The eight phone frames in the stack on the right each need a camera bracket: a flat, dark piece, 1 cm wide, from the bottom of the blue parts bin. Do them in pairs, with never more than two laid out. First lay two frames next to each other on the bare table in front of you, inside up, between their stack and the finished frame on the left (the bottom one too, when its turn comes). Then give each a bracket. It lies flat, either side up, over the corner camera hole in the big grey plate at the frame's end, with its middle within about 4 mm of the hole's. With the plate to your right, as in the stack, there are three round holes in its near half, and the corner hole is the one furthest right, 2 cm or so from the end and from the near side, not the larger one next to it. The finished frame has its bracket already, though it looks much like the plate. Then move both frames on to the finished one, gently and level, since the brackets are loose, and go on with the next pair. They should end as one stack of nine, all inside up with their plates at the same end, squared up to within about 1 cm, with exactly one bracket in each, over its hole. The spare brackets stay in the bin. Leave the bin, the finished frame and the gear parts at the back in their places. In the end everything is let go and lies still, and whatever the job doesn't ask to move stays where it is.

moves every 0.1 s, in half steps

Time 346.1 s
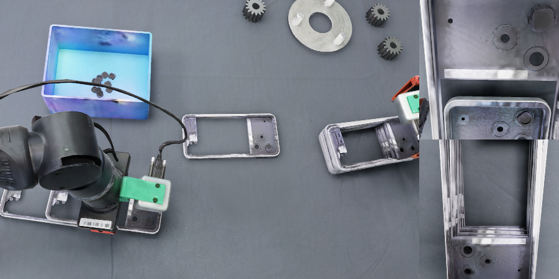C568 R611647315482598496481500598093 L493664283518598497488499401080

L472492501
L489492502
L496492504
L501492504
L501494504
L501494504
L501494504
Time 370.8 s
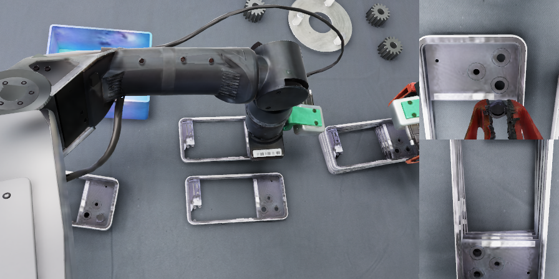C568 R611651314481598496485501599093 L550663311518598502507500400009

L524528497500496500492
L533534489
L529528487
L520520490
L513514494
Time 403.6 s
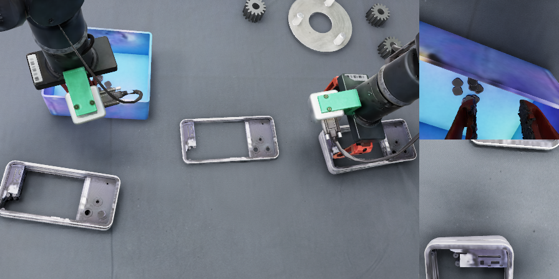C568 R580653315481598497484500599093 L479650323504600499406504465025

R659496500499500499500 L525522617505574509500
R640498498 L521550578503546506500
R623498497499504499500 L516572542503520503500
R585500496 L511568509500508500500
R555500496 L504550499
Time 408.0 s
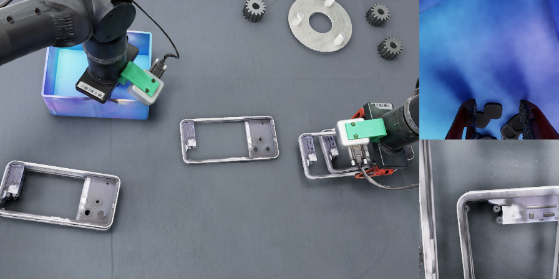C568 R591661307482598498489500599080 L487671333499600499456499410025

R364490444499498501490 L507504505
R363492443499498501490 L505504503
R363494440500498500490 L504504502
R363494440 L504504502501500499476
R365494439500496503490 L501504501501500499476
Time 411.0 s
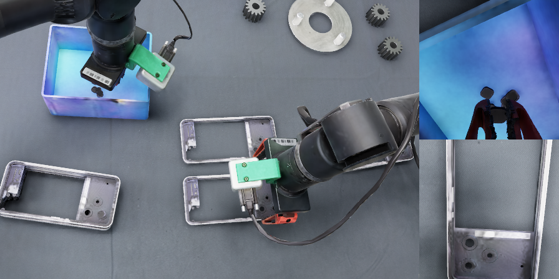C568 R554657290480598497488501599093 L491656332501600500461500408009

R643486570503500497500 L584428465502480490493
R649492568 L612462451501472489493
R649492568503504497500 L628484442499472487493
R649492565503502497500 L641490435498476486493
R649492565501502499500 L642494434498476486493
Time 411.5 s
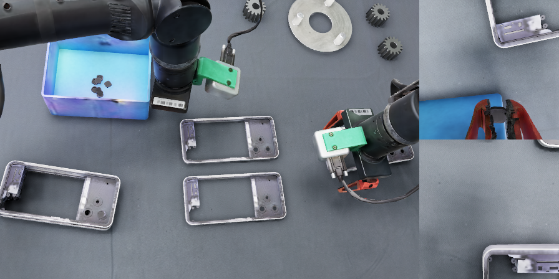C568 R585655303481598495482501598093 L516650321510600501490502400009

R648492563 L638494435498476486493
R633494558503506497500 L633512445496480487493
R613494549 L627528453496486490493
R578494533501504499500 L607546466497492494493
R551494524 L589554479499498496493
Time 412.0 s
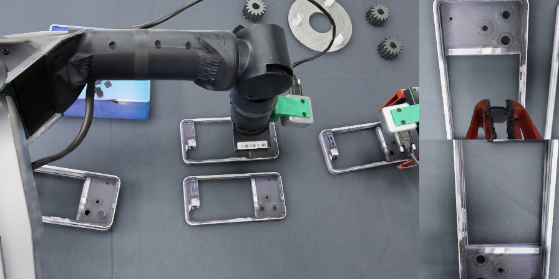C568 R611655313482598496483501599093 L544657311518598503507501400009

R525496513 L557544492
R508498506 L536528495
L516508499
L504498502
L501494501
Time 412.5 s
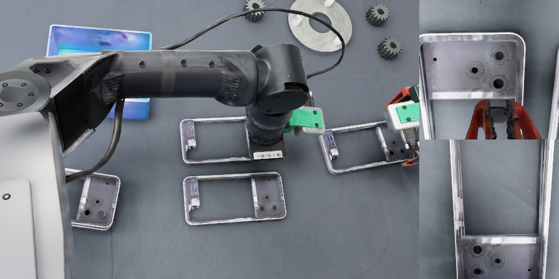C568 R612654314481598496483501599093 L551663310518598502508500400009

R500498503 L500494503
L500494500
L500494500
L500494500
L500496500
L499496501
hold
L500498503
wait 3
L510506499500498500493
L520514498
L533524495499496499493
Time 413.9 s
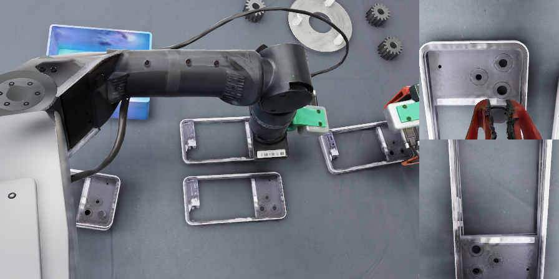C568 R612654314481598496483500599093 L552663311519598503507501400009

L539534492497494500493
L533530489
L526520490
L516514494
L509514495
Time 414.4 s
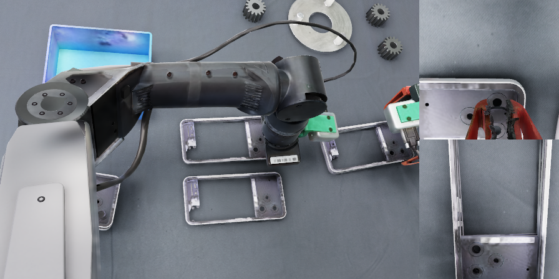C568 R612654314481598496483500599093 L558668310518598503510501400009

L506510495
L503508495
L500506497
L500506497
L500506497
L500506497
L502504496
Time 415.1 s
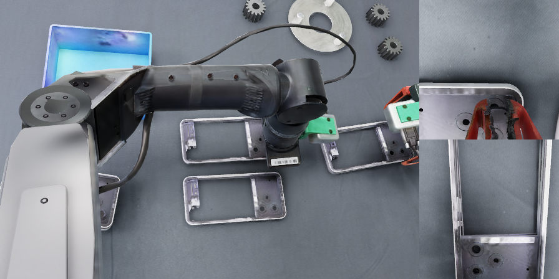C568 R612654314481598496483500599093 L559669310518598502510500400009

L501502499
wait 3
L500500500500500500514
L500500500500500500511
L500500500500500500508
hold
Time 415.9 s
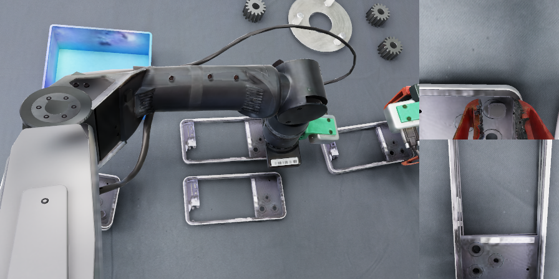C568 R612654314481598496483500599093 L559669309518598502510500400018

hold
hold
L500484500
L500468500
L487430506501500501505
L474398516503502503505
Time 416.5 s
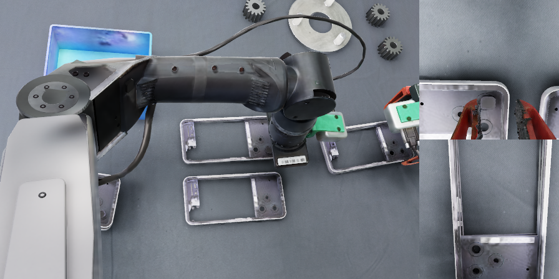C568 R612654314481598496483500599093 L560661308519598500510498401021

L434404535504502504500
L394426549504500507500
L365462556502498511500
L358482555502498511500
L358494552501498510500
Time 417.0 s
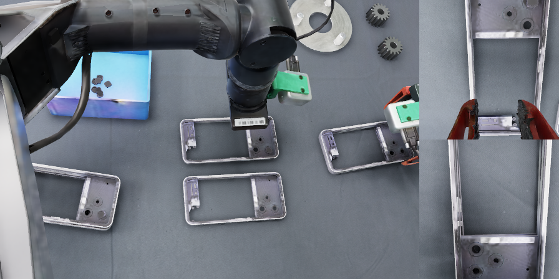C568 R612654314481598496483500599093 L539650317514599501508500400023

L358496552499498511500
L357496556501496513500
L358494555501496513500
L358494552499496511500
L358494552501496510500
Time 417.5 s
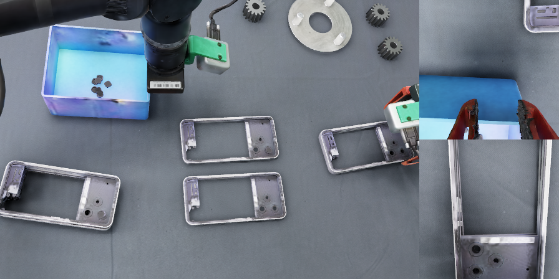C568 R612654314481598496483500599093 L506650329505600500505500400023

L370512547501496510500
L385528539500496508500
L427554523500496506500
L459576508
L485566498
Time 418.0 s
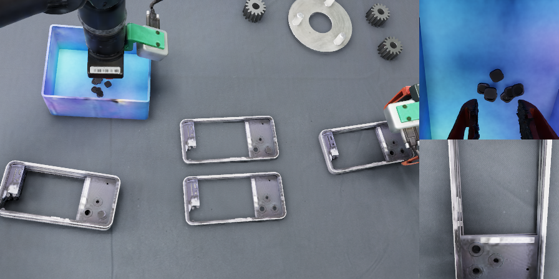C568 R612654314481598496483500599093 L486660336500600500508500400023

L493544495
L504516499
L504502502
L500500500
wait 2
L501514501
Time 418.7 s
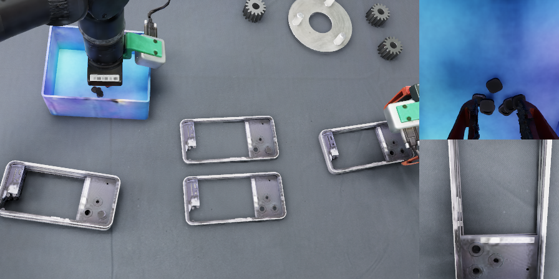C568 R612654314481598496483500599093 L486664336500600500508500400023

L504528502
L504534499
L506532497
L503524500
L503518500
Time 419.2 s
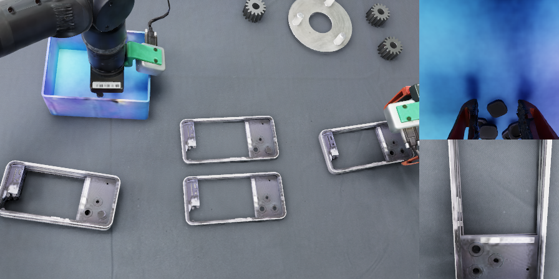C568 R612654314481598496483500599093 L486671336499600500508500400023

L503510500
hold
L501502499500500500477
L501502499500500500477
L501502499500500500489
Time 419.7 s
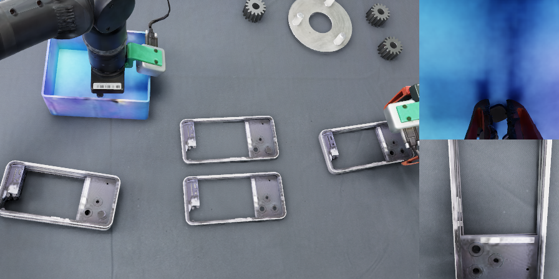C568 R612654314481598496483500599093 L486671336499600500508500400009

L500502500500500500492
L500502500500500500492
L501502499500500500492
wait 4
L500490500
L500480500
L497442500
L497408503
L506384497
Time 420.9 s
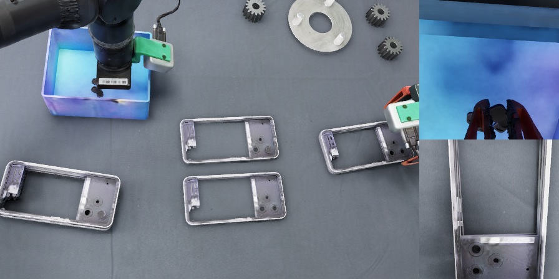C568 R612654314481598496483500599093 L489665335500600499506499400009

L512384484503498500492
L545420449503502495492
L568454426503502492492
L582480408500502492492
L585492403499502493492
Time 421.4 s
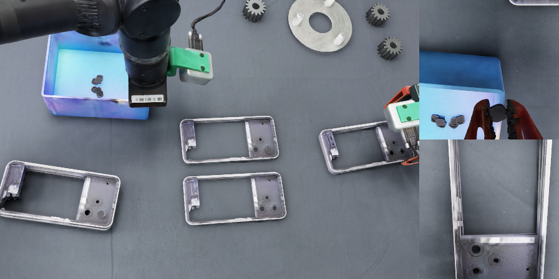C568 R612654314481598496483500599093 L505649320506600501509501400009

L586496401500504492492
L587496403500504492492
L590494403500506492492
L595494402500506492492
L596496400500506492492
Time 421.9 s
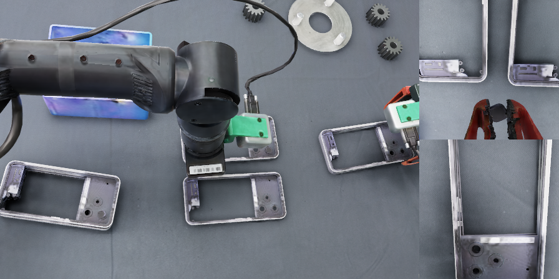C568 R612654314481598496483500599093 L526650298514599502510501401009

L596500403500506492492
L598518418499506493492
L597534432499506496492
L583548455
L571554474
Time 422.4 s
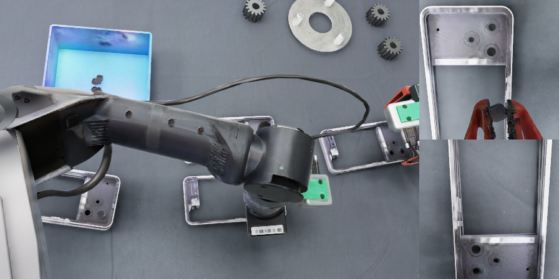C568 R612654314481598496483500599093 L549657282519598502507500400009

L540544494
L523528498
L505512503
L497502505
L493498507
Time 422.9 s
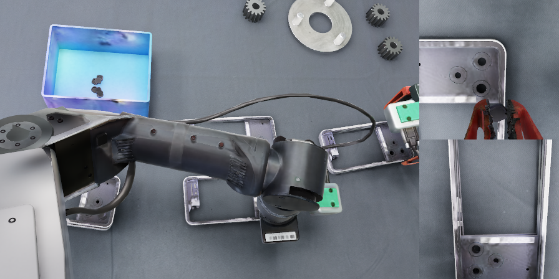C568 R612654314481598496483500599093 L554662280520598501507499400009

L493498507
L493498507
L493498507
L495498507
L497498505
L497498505
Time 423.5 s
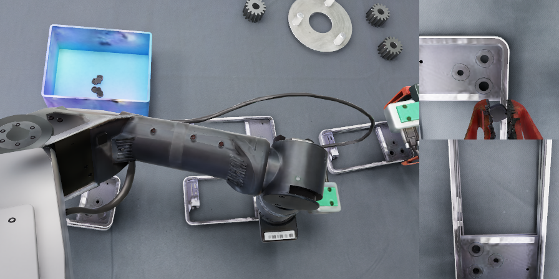C568 R612654314481598496483500599093 L553662281519598501507500400009

L497498503
hold
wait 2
L508508503501500499492
L517518504500498497492
L527528503
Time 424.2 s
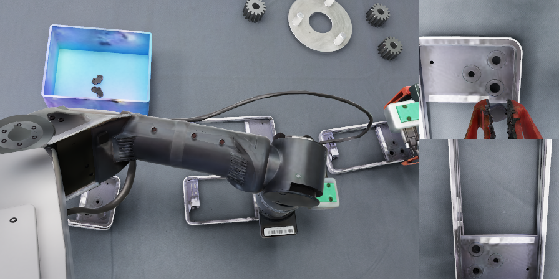C568 R612654314481598496483500599093 L553663283518598503508501400009

L534534499497498500492
L533526498
L526518496
L517512495
L514512495
